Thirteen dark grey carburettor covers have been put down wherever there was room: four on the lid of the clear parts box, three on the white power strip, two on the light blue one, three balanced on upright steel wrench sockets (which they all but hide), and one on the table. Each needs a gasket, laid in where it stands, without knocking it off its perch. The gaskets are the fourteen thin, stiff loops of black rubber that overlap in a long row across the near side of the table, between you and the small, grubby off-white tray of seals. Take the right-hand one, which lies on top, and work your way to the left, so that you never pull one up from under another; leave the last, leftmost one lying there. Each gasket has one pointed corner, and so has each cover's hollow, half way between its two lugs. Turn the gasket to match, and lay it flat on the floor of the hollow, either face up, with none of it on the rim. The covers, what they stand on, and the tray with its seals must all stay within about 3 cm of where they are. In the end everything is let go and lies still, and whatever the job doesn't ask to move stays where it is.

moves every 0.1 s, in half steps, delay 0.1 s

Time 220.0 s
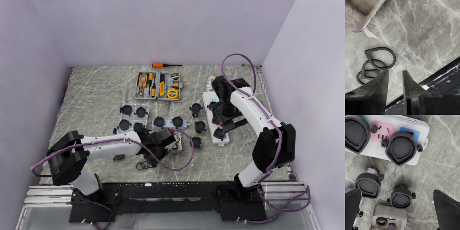C558 R556705364525597507533499406088 L483728328518597515570498429017

L495516497
L495516497
L495512497
L499504502
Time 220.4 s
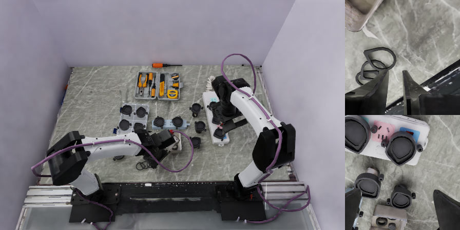C558 R556705364525597507533499406088 L482730327517597516570500429017

hold
hold
hold
hold
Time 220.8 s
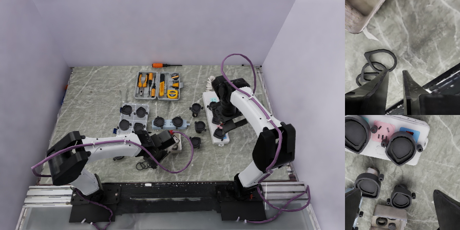C558 R556705364525597507533499406088 L482730328517597517570500429017

hold
L496510500
L496518500
L495524502
L500518504
L503518506
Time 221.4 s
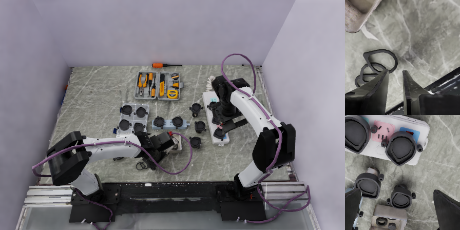C558 R556705364525597507533499406088 L481732327517597517570500429017

L504520505
L503520504
L501516503
L501510503
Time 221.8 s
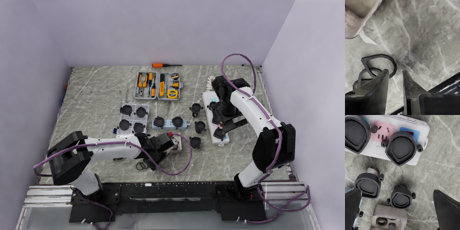C558 R556705364525597507533499406088 L482734328518597518570500429017

L501508503
L499508502
L497512501
L497512501
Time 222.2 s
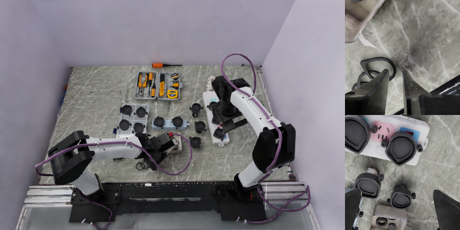C558 R556705364525597507533499406088 L482735328518597518570500429017

L498510499
L500506500
hold
hold
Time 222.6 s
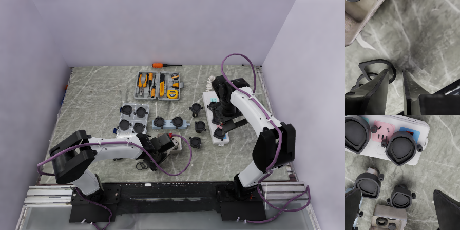C558 R556705364525597507533499406088 L482736328517597517570500429017

hold
hold
L499500502500500500483
L500500500500500500483
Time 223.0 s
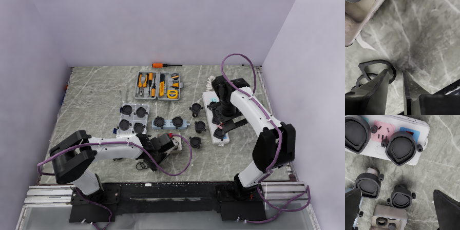C558 R556705364525597507533499406088 L482736328518597517570500429011

L499500502500500500490
hold
hold
hold
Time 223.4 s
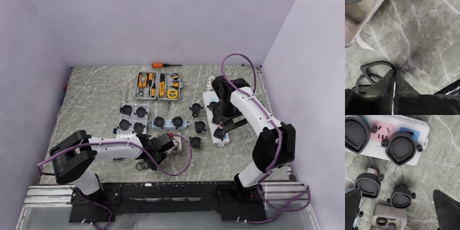C558 R556705364525597507533499406088 L482736328518597517570500428003

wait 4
L498486499
L498472499
L496442503498502499498
L494412506498502495498
L490376522497504489498
L487354536497506480498
L467362553494508481498
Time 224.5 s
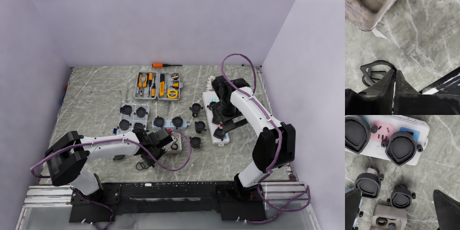C558 R556705364525597507533499406088 L480725332519597517570498429003

L447382560492510485498
L440416556491512488498
L443438551491516488498
L454450543493518487498
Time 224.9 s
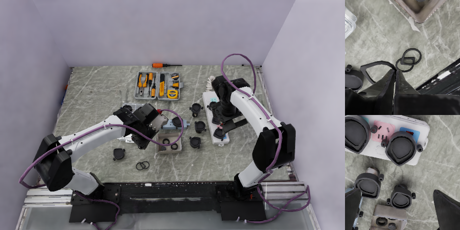C558 R556705364525597507533499406088 L470713344524596515572492431003

L460458549494518485498
L465464556495518484498
L467474557494518485498
L466484559494518485498
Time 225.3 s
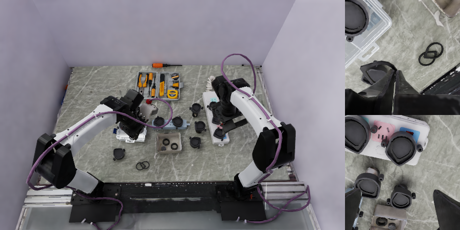C558 R556705364525597507533499406088 L461710354528595512570488430003

L468486558495518484498
L472486555496516482498
L487484541500514484498
L495488529500514484498
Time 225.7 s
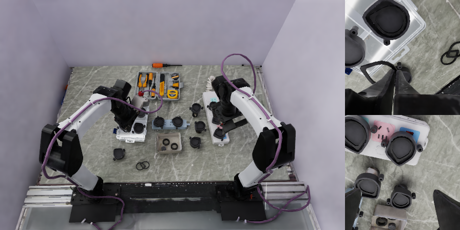C558 R556705364525597507533499406088 L453712363532594508568483429003

L501488523500512487498
L502490526500510487498
L501490528500508487498
L504488523500506487498
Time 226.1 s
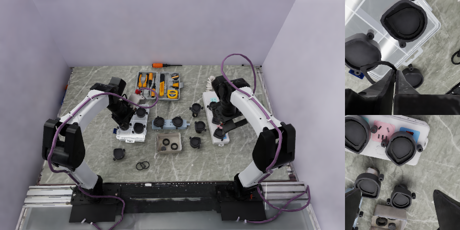C558 R556705364525597507533499406088 L450714366534594506565481427003

L507484520502506488498
L510482519502506488498
L511482522502506488498
L511484522502504488498
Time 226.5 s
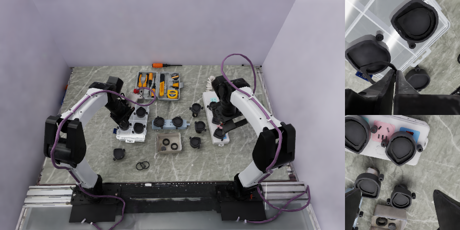C558 R556705364525597507533499406088 L449716369536593505564479426003

L510484519501504489498
L514480512501504489498
L517476511503504490498
L519476508503502490498
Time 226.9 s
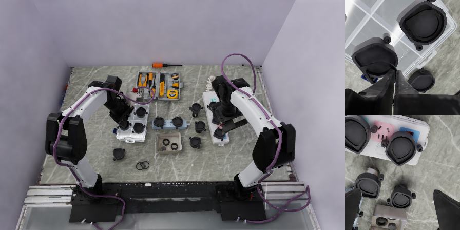C558 R556705364525597507533499406088 L448717370536593504563479425003

L517476507503502490498
L517476507503502490498
L517476507503502490498
L515478506502502492498
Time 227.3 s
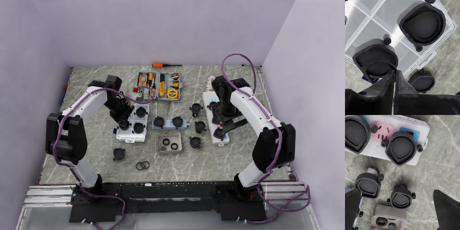C558 R556705364525597507533499406088 L448716371538593505563478425003

L511484501501502494498
L506492497
L502498492
L500500496
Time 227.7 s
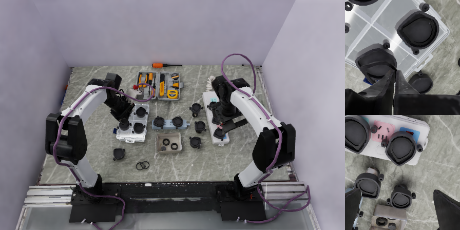C558 R556705364525597507533499406088 L450714372541591505561477425003

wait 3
L495500497503500499498
L491500495504500497498
L491510495
L490520493
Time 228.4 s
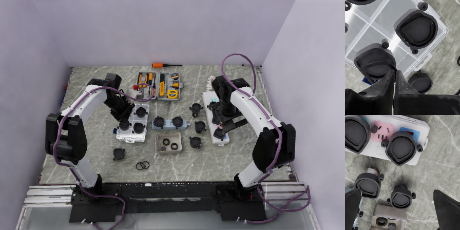C558 R556705364525597507533499406088 L449714371541591505561477424003

L495522493
L497522496
L499518502
L498520504
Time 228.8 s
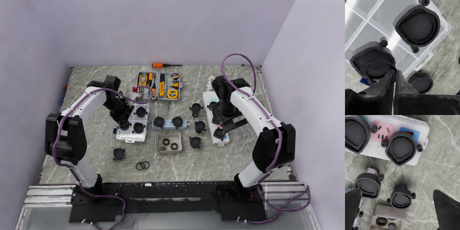C558 R556705364525597507533499406088 L449716370541591504561476424003

L499520502
L499518502
L500514500
L500510500
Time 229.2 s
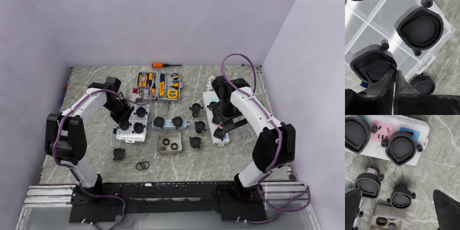C558 R556705364525597507533499406088 L449718371541591505561477424003

L498510499
L499510497
L499510497
L496508503
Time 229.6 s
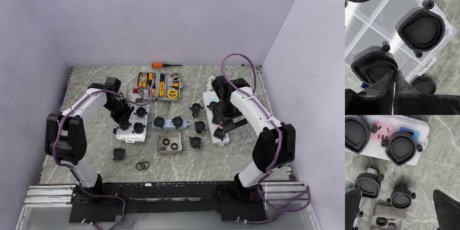C558 R556705364525597507533499406088 L449719370541591505561476424003

L495502509
L496498511
L495498509
L499498506
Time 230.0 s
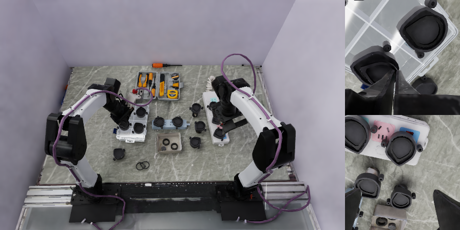C558 R556705364525597507533499406088 L448719371541591505561477424003

L499498506
L499498506
L499498506
L499498506
L499498506
L502498505
L502498505
L502498505
L502498505
L502500505
hold
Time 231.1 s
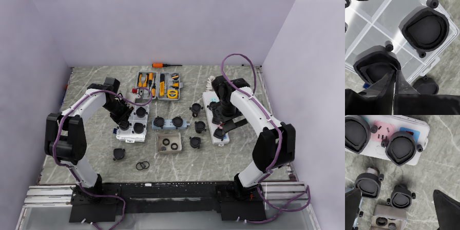C558 R556705364525597507533499406088 L448719371542591506561477424003

hold
L501504498
hold
hold
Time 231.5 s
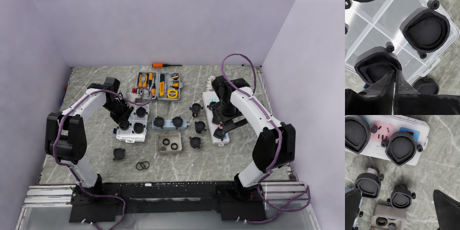C558 R556705364525597507533499406088 L448719371542591506561477424003

hold
L500500500500500500514
L500500500500500500510
L500500500500500500508
hold
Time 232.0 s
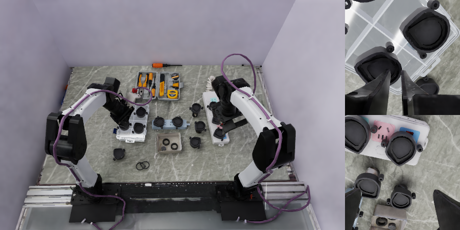C558 R556705364525597507533499406088 L448719371542591506561477424013

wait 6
L500478500
L500456500
L512450482501488503500
L521458457501476507500
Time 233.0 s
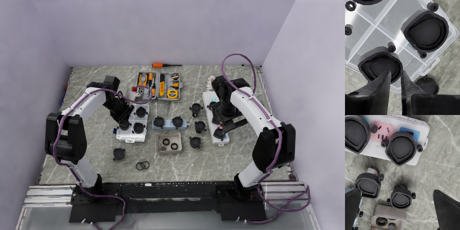C558 R556705364525597507533499406088 L449715374542590508561479424013

L534480425499462511500
L541496408499454515500
L528504431500458513500
L524516443501450514500
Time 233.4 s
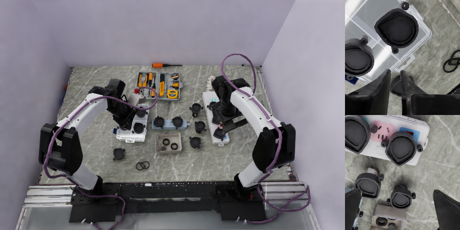C558 R556705364525597507533499406088 L456712362538592512570480432013

L524526447502444517500
L516528454502452517500
L523524449505450516504
L524524452508444515500
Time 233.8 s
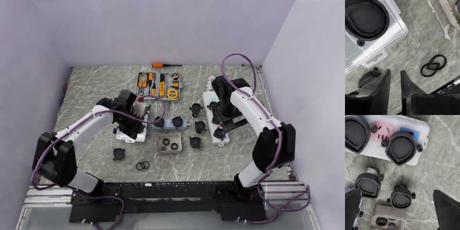C558 R556705364525597507533499406088 L462715353530594516582483445013

L513524459506450515500
L518528450506448515500
L519530453506444515500
L510528460506450515500
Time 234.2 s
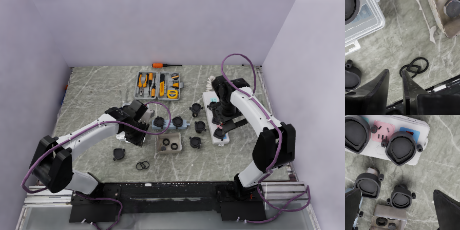C558 R556705364525597507533499406088 L467719345520596521592489462016

L515530456506450515500
L510530465506448515500
L506536464505450516500
L497534471503460515500
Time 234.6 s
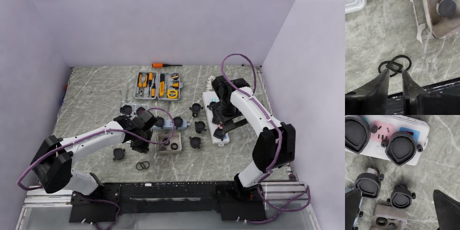C558 R556705364525597507533499406088 L473721338514596523597491478016

L489536478503464515500
L484534482503468515500
L483536482503470515500
L483536482503476515500
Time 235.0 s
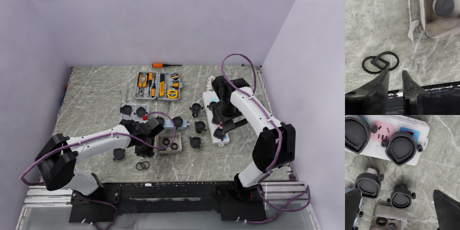C558 R556705364525597507533499406088 L476724335509597523599493490016

L479532484503478515500
L480530487505480516500
L481528489505480516500
L482528488505482516500
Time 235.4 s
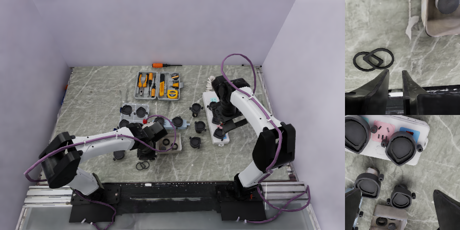C558 R556705364525597507533499406088 L477727332506597522600495498016

L479524493506484515500
L475518496507488513500
L473514499507490513500
L472514501507494513500
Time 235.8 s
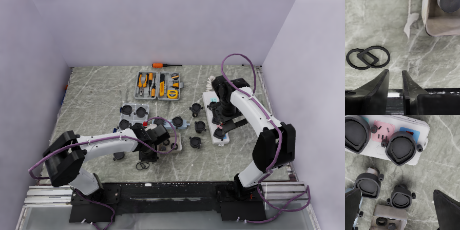C558 R556705364525597507533499406088 L478728331504598521600495502016

L472514501507494513500
L472514501507496513500
L472512501507496513500
L479508500504498509500
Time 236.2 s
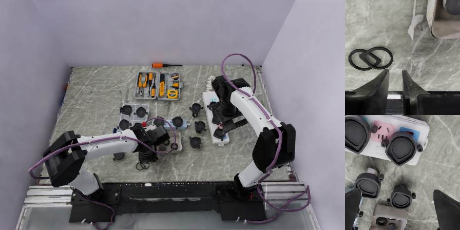C558 R556705364525597507533499406088 L476729331501597523600499504016

L487502502503498506500
L493500501
hold
hold
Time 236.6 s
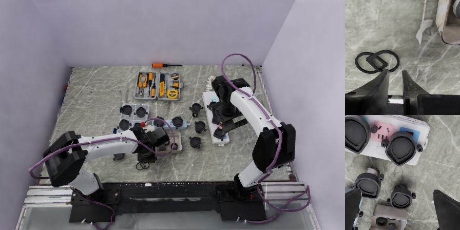C558 R556705364525597507533499406088 L475730331498597525600501505016

hold
hold
hold
hold
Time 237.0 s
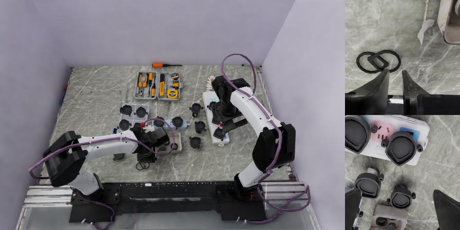C558 R556705364525597507533499406088 L474730331497597525600501505016

hold
L505510498
L508518498
L509526496
L513524498
L514524503
L517520507501500494500
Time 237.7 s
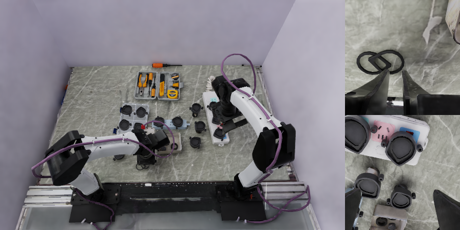C558 R556705364525597507533499406088 L474733329495597524600504504016

L514518508501500494500
L512514507
L512508507
L512506507
